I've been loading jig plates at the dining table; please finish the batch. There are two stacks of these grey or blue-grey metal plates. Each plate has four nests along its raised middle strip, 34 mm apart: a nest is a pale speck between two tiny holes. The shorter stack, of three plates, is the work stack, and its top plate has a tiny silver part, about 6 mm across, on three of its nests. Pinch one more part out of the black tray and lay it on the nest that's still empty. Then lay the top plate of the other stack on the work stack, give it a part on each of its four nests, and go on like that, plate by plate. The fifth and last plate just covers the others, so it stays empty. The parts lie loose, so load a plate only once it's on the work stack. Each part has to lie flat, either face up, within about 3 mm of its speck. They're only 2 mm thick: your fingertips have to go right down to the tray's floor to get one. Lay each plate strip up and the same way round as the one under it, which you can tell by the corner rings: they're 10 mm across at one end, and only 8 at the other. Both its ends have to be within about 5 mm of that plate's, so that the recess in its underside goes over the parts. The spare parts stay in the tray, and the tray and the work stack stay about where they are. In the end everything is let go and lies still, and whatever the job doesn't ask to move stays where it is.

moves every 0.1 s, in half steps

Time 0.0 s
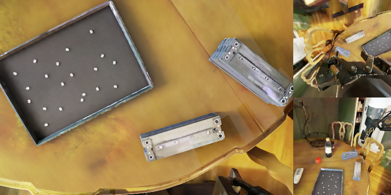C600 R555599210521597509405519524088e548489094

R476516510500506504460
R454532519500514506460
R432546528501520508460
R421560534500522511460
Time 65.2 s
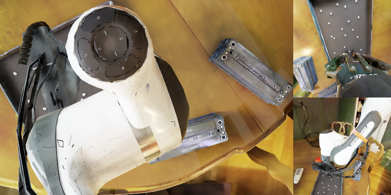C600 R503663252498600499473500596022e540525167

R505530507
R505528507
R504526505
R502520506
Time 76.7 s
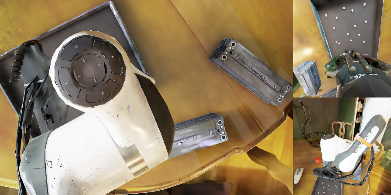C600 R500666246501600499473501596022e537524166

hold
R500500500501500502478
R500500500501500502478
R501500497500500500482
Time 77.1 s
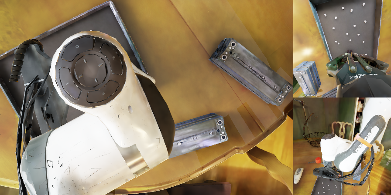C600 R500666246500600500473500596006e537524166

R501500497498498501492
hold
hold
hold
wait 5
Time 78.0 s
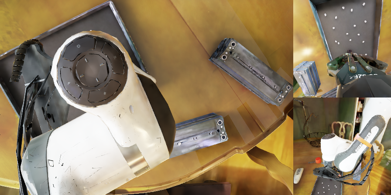C600 R500666246500600500473500596004e537524166

hold
hold
hold
hold
R499492498
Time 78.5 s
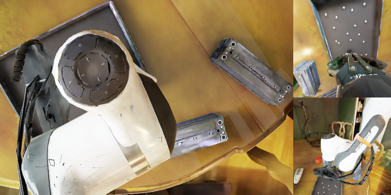C600 R500666246500600499472501596004e537524166

R499484498
R499470498
R500456500
R529436482
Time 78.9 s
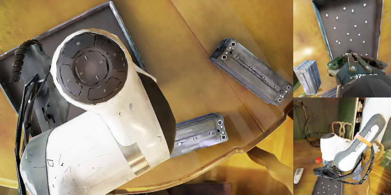C600 R500665246500600498472502596004e538523165

R558422461
R588420436
R608426415
R614432404
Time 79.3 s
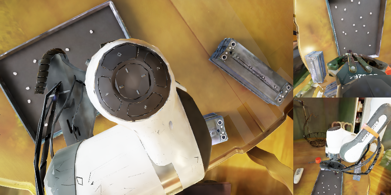C600 R512658240501600497472503596004e543515160

R612440400
R610446399506502504497
R608450400506502504497
R609452401508502503497
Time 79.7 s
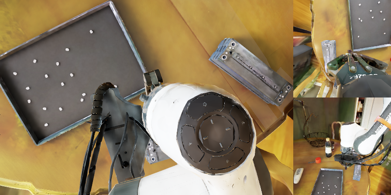C600 R529653228501600496472504596004e550506150

R610456403508502503497
R608466406507502501497
R609476408507502501497
R575492435509502501497
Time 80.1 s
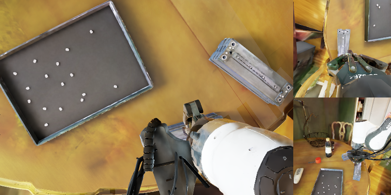C600 R545651216501600496472504596004e554500142

R542504461509504501497
R514508481509502501497
R500508496507502501497
R501506502507502501497
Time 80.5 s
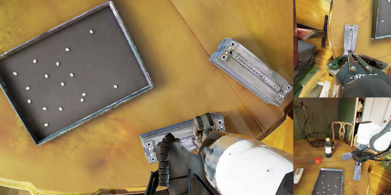C600 R549653211500600496472504596004e555499141

R500506506507502501497
R500506506507502501497
R502504506507502501497
R503500507506502500497
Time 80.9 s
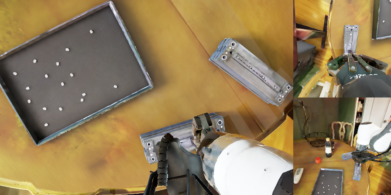C600 R548655211500600496472504596004e555500142

R503498507506502500497
R503496507506502500497
R504496509506502500497
R502496506506502500497
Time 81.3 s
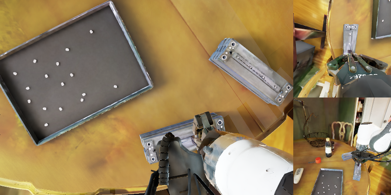C600 R549655212500600498473502596004e555500142

hold
hold
R498496496
R499496498
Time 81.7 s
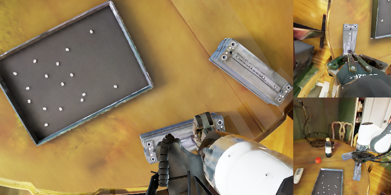C600 R549655212500600499472501596004e555500142

R502496499
R502496499
R500496500
R499496498
R499496498
R499496498
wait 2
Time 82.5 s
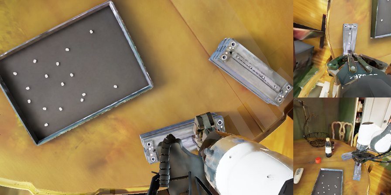C600 R549654212500600500473500596004e555500141

hold
hold
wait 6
R499500498500500500518
R499500498500500500518
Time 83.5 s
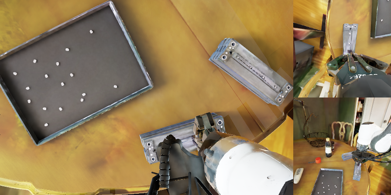C600 R549654212500600500473500596011e555499141

R499500498500500500517
R500500500500500500506
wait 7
R500492500
R500484500
